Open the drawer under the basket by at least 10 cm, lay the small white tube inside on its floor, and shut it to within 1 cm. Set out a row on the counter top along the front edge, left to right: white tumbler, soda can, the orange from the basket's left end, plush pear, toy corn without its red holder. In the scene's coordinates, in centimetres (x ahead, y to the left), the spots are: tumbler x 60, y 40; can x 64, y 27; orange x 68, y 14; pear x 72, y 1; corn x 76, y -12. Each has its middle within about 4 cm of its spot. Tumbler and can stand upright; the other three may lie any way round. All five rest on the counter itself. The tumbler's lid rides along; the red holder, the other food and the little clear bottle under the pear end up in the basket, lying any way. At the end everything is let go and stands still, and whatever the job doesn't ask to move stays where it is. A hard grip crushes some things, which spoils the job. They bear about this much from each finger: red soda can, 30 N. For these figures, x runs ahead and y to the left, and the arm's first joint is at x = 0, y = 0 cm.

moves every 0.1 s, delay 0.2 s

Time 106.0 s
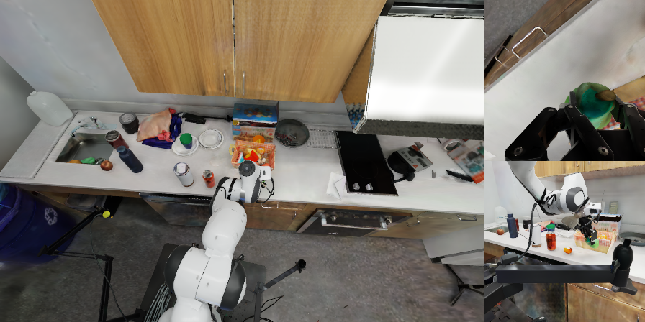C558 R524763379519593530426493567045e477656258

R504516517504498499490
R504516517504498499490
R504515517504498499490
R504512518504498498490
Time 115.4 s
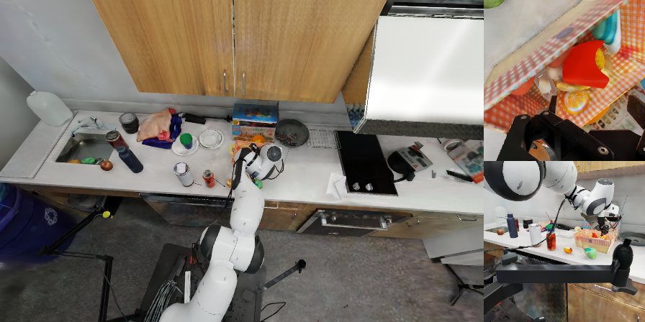C558 R526758423487582555429453553088e493684278

hold
hold
hold
hold
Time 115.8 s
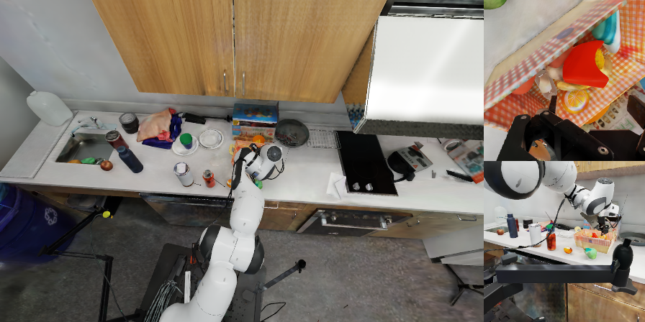C558 R526757422487582555429453553088e493683278

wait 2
R498509505502499499500
R496517509503498498500
R494523512503498498500
R493526514503499498500
R495522514
R495519514
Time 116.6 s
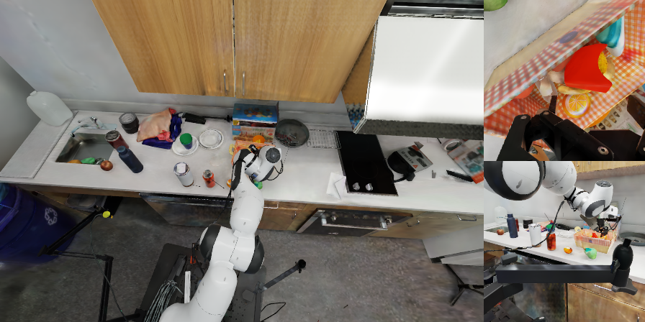C558 R525761423487582556428454551088e493684278

R497516514
R498513513
R499512514
R500509514
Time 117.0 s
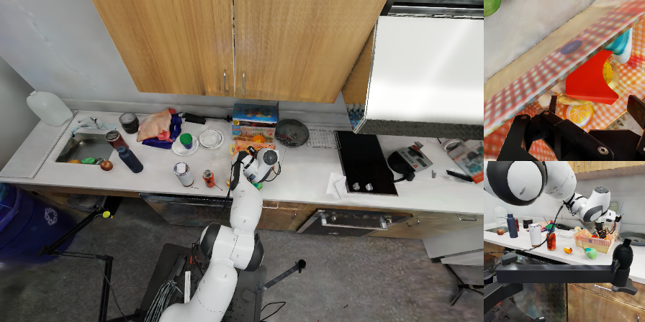C558 R523766424488582556428454551088e493686280

R500510514
R500511515
R500512515
R500511514
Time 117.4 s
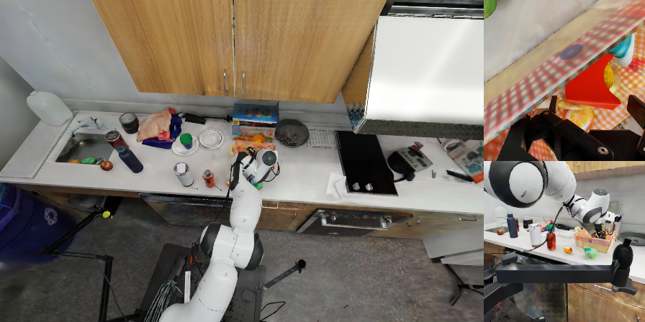C558 R522768425487582557428453551088e493687280

R501509513
R502507512
R503506512
R503505511
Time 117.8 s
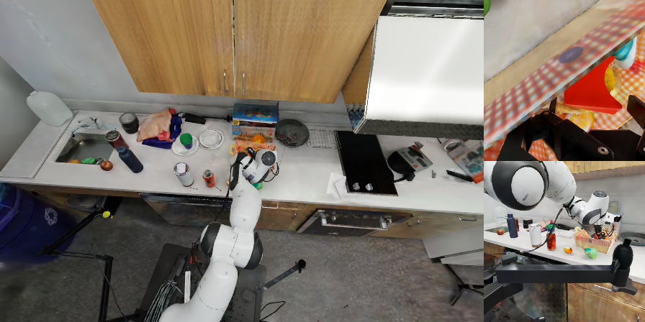C558 R522769425487581557428453551088e493689281

R503504511
R504501509
R504498506501500499460
R503496503501500499460
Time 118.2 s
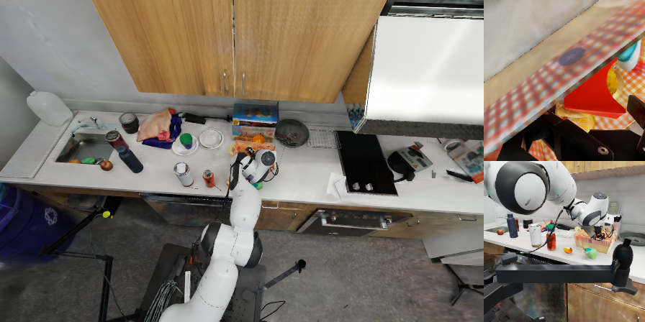C558 R521771427487581557428453551088e493691282

R502496500500500500460
R501497499500500500460
R500499498499500500460
R499500497499500500460
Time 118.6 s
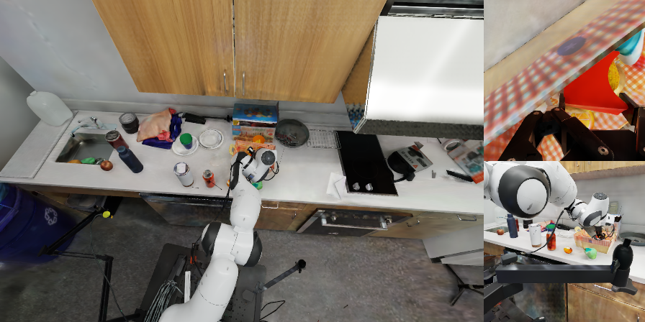C558 R523771429488580558427453550070e493693283

R499501497499500501460
R499501497
R499501497
R499501497
R499501497
R499501497
R499500497
R499500498
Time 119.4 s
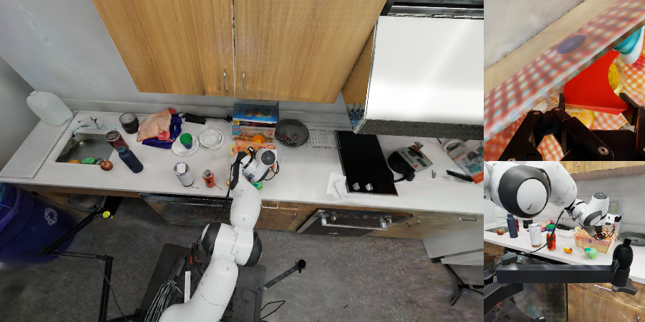C558 R523771429488581558427453550070e493693283

R499500498
hold
hold
R499499499
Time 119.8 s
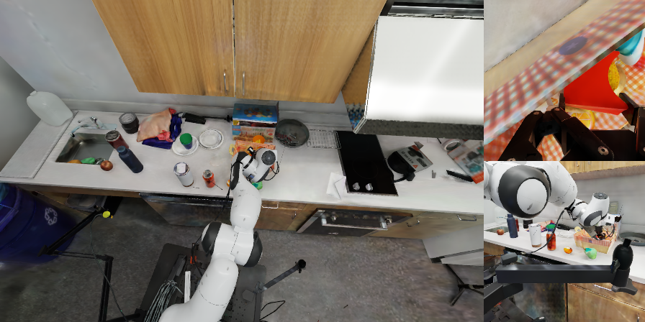C558 R523771429488581558427453550070e493693283

R498499499
R498499499
R498499499
R499498499
R499498500
R499498500
R499498499
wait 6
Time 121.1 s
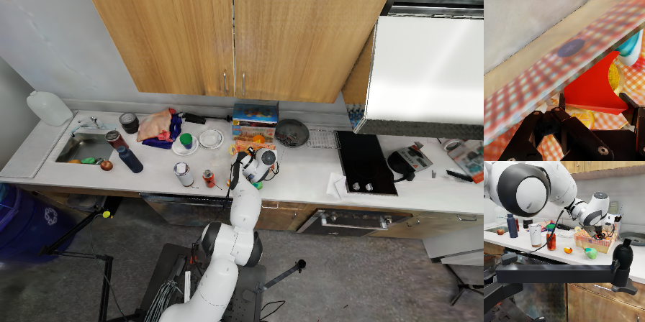C558 R522771428487581557427453550070e493692283

hold
R498489502
R495477503
R494462501
R493452498500499500490
R499441489499498500490
R504435480499497500490
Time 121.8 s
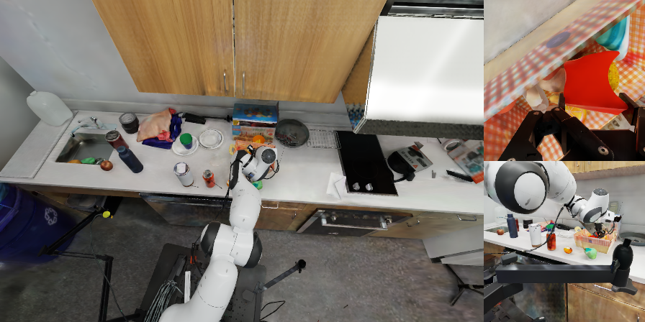C558 R522764429487580558427452550070e493689282

R517451471498497500490
R527469465498497500490
R534486463498496500490
R526498471499496500490
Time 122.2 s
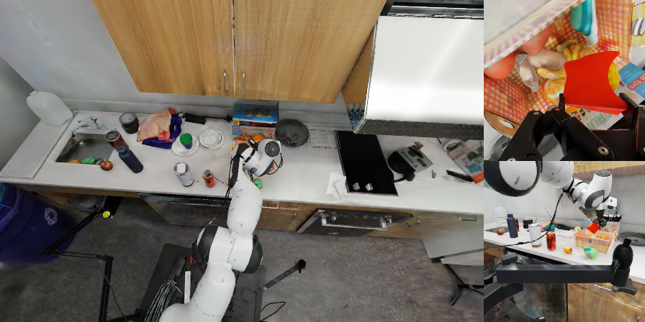C558 R523746425486580558427452549070e492681277

R526502473500496499490
R526502474500496499490
R529501471500496499490
R525499476500496499490
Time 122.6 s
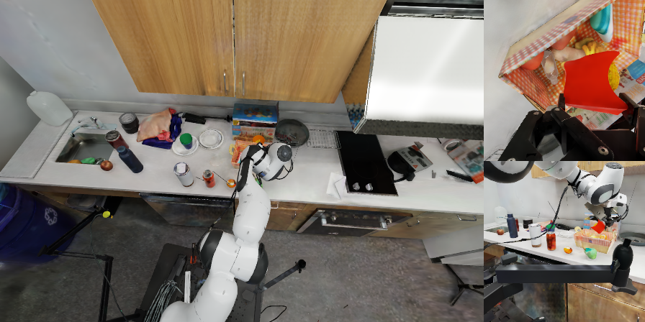C558 R533744415485581557426452548070e496676271

R527498475500496499490
R529498474500496499490
R532498472501496500490
R527499477501497500490
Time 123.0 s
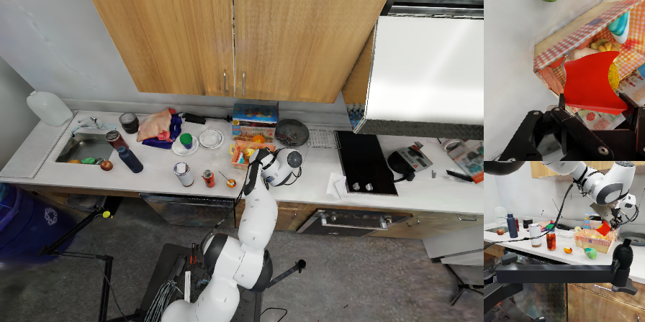C558 R542745407484581556425453547070e499673267

R528502476501496500490
R529506476501496499490
R532509474501496499490
R526507480501497499490
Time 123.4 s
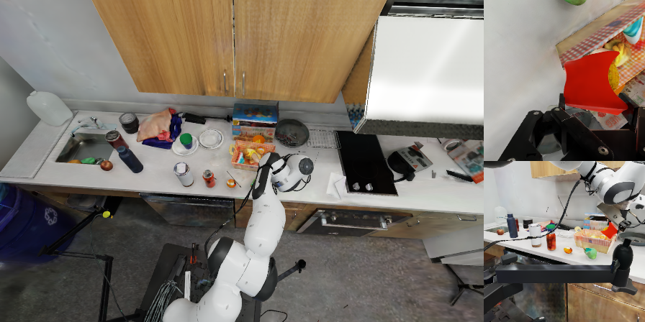C558 R551745399483581556425452546070e502672263

R527512480501497499490
R526516482501497498490
R529522481500497498490
R525519486
